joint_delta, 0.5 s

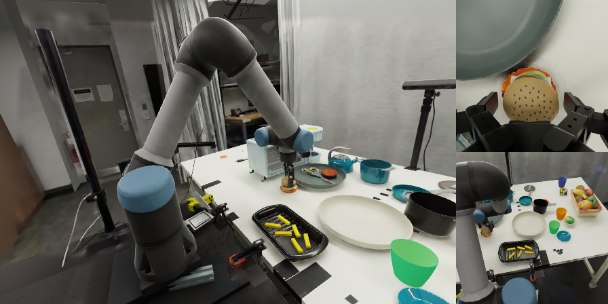R joints -178 -54 106 -143 -90 38, 582 155 44, 0 0 -100, -59 -81 0, 85. Camera 9 -432 478, 41 86 -30, 87 -47 -14

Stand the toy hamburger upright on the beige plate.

R501495501504500501447
